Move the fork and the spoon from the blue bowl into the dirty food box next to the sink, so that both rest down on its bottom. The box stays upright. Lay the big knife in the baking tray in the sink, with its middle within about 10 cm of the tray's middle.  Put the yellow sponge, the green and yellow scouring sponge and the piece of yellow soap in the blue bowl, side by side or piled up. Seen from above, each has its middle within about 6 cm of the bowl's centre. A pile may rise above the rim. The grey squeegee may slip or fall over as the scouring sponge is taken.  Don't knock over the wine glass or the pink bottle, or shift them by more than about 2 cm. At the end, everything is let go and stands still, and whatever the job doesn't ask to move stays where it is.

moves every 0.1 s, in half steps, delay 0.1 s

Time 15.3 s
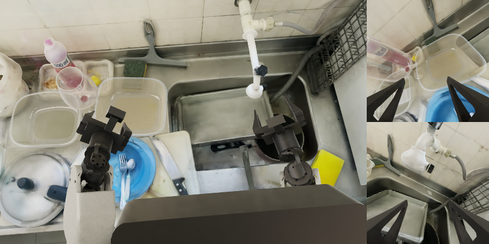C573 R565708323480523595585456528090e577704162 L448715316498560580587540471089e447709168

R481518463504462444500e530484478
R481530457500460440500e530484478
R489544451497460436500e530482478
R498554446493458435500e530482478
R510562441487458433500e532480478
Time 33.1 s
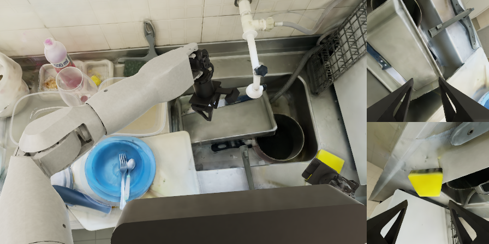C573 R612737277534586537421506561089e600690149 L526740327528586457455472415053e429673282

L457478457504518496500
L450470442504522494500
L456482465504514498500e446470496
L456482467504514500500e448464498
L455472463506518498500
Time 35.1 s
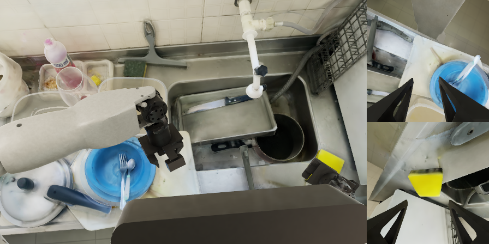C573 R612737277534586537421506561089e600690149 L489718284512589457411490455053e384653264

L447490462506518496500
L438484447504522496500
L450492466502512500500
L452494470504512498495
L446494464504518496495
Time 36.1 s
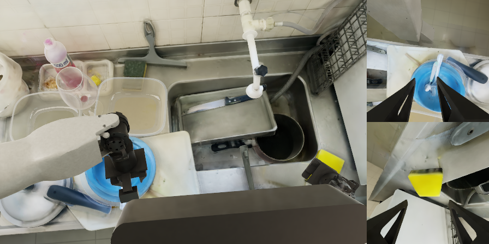C573 R612737277534586537421506561089e600690149 L467715269506592461402497480044e368643244

L470500478502508498500e481496457
L476502478500506498500
L480502476498504500500
L485498487500504500500
L485500487502504498500
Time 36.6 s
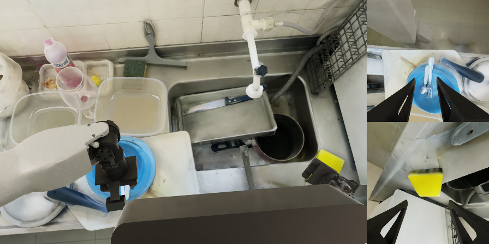C573 R612737277534586537421506561089e600690149 L461715265505592462401499485044e364642237

L485498487502504498500
L483500487500504500500
L489500489
L494500494
L496500494
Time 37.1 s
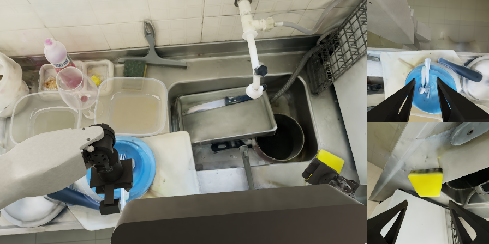C573 R612737277534586537421506561089e600690149 L459714263504593463401500488044e363640234

L496500496
L496500496
L498500496
L498500496
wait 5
L500522478
L499542458500502500500
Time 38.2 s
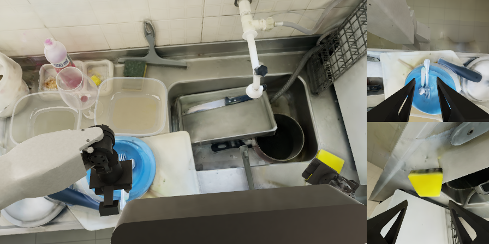C573 R612737277534586537421506561089e600690149 L459715263504593463401500489044e363640234

L500544450
L503546458
L504552476e506532476
L505540484e506532478
L503532484e505526482
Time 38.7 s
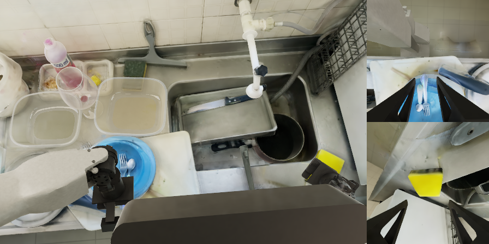C573 R612737277534586537421506561089e600690149 L458725254503593463400500490044e363644229

L505520484498500498460
L504506494498500498460
L504500506502500498471
L504498506502500500485
L504500506500500500485
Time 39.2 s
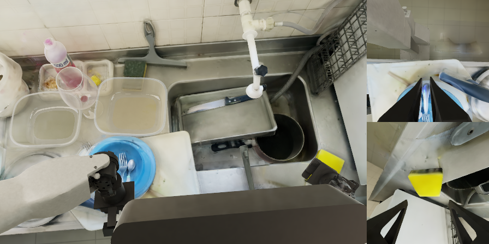C573 R612737277534586537421506561089e600690149 L458729251504592462401500490016e363646227

L504500506500498498485
L501474508512500501490
L499450508520500501490
L500432506526500502490
L496434504526498504490
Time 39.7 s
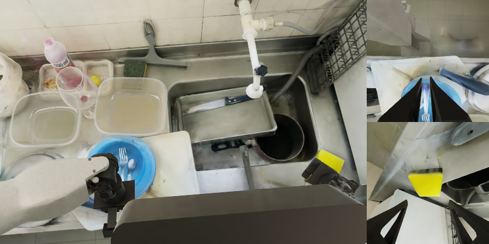C573 R612737277534586537421506561089e600690149 L459723253504595470400501491016e362645226

L494460502514498503490
L498484498
hold
hold
hold
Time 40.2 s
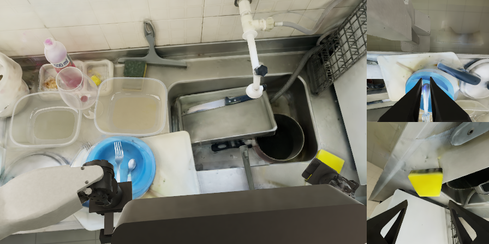C573 R612737277534586537421506561089e600690149 L459716253502598479401500490016e360641223

L506500530508492503490
L514498559516484503490
L519496568518482503490
L521498568516482501490
L521502568514480503490
L521504574512480503490
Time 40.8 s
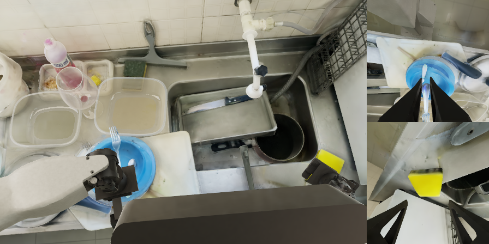C573 R612737277534586537421506561089e600690149 L461716266502599490403499476016e363644229

L523506574508480503490
L523510574504478500490
L523514574504476500490
L517508545502486500490
L517508543502486500490
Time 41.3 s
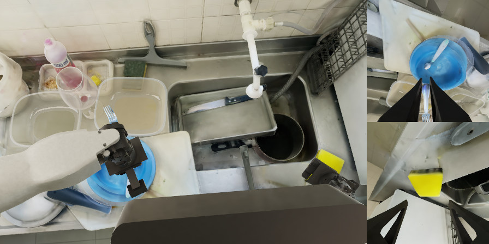C573 R612737277534586537421506561089e600690149 L465718284501600496410499457016e368649239

L518510555500480500490
L519514576502476502490
L518506551502486500490
L519506545502486500490
L518510555502480500490
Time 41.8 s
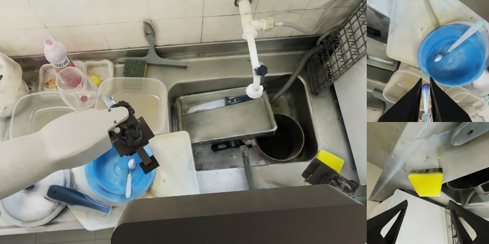C573 R612737277534586537421506561089e600690149 L469721297501600497417499445016e374654247

L519514574502476500490
L520506550502488500490
L519518541502488500490
L517532547502484500490
L514544561502480500490e534516535
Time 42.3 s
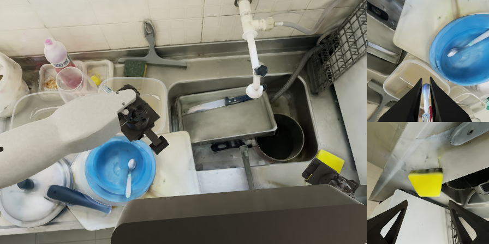C573 R612737277534586537421506561089e600690149 L472723309500600499426499432016e380657254

L515556545502488500490e532520526
L510568527
L509566519500496500490
L505548510
L506542500
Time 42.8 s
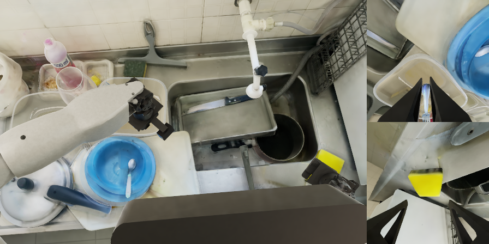C573 R612737277534586537421506561089e600690149 L473737320500600500433500426016e386662258

L504538504
L506536504
L502532502
L504526498
L504522498
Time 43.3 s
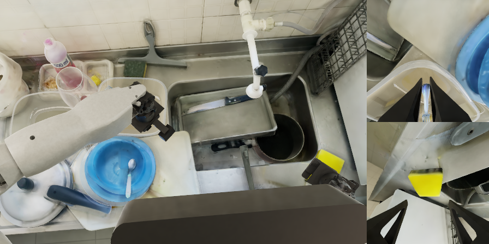C573 R612737277534586537421506561089e600690149 L473744321500600500434500425016e388665258

L502520500
L500520502
L498520502
L498522502
L496516500500500500514
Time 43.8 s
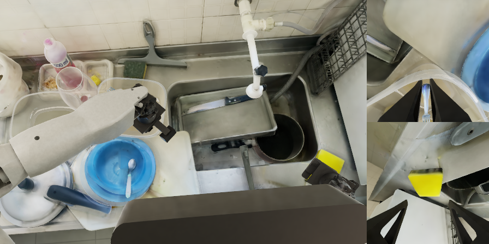C573 R612737277534586537421506561089e600690149 L474748321501600500433500426016e389666259

L496510500500500500510
L496506500500500500509
hold
hold
hold
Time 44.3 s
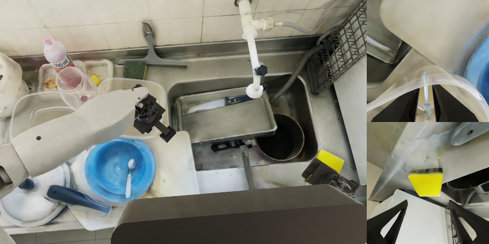C573 R612737277534586537421506561089e600690149 L474749321501600500433500426025e390667258

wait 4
L500456500
L500412500
L495390484494512498500
L491386483494522494500
L483414463488528493500
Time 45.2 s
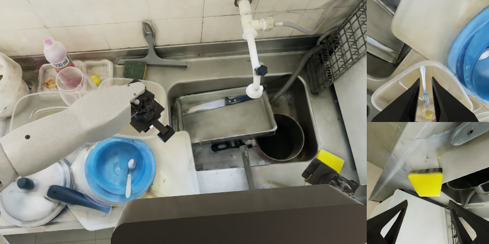C573 R612737277534586537421506561089e600690149 L474736318502600497429499430025e386662258

L478440448486530495500
L480460438482532495500
L480464438482532493500
L480470438484532493500
L478476438486532493500
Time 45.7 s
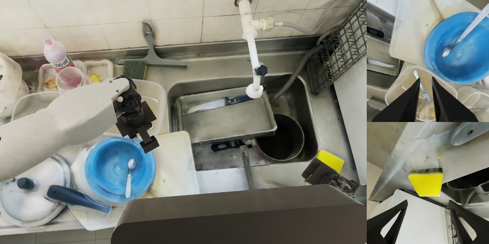C573 R612737277534586537421506561089e600690149 L470723305505598482412496452025e378655254

L477486434484532493500
L477496428482534493500
L477500434484530495500e477474484
L482498443488524495500e481472489
L485494459492520495500
